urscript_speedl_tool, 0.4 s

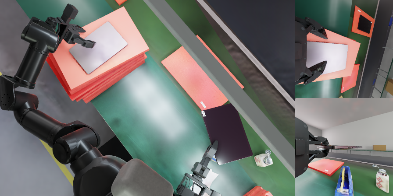R 307 1149 29, 53 4 85, -2 100 -3, 10. L -275 1162 545, 54 81 25, 63 -19 -75, 91. Camera 1395, 0 98 20, 100 0 0

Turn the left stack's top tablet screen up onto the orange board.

speedl(in_tool([0.000, 0.000, 0.000, 0.00, 0.00, 0.00]), a=5) # right
rq_move(255) # right
speedl(in_tool([-0.012, 0.003, 0.019, 0.00, 0.00, 0.00]), a=5) # left
rq_move(9) # left
